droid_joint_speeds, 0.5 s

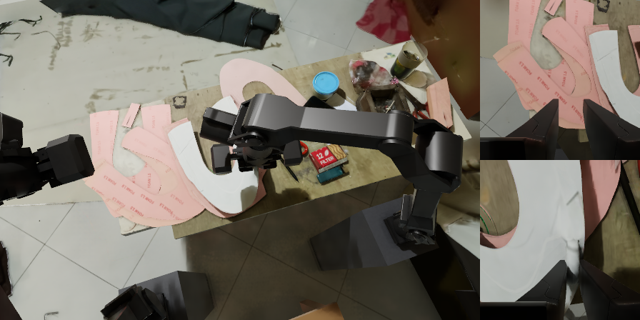R joints 55 114 96 -70 6 65, 235 -4 102, 10 -3 -99, -18 -98 1, 7. L joints 19 77 92 -86 21 16, 262 333 284, 41 -24 -88, -7 -97 23, 17. Camera 12 102 750, 35 -11 -93, -30 -95 0

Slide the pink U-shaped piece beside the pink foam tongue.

[-0.02, 0.06, -0.11, 0.11, -0.06, 0.04, 1.00, 0.00, 0.00, 0.00, 0.00, 0.00, 0.00, 0.80]
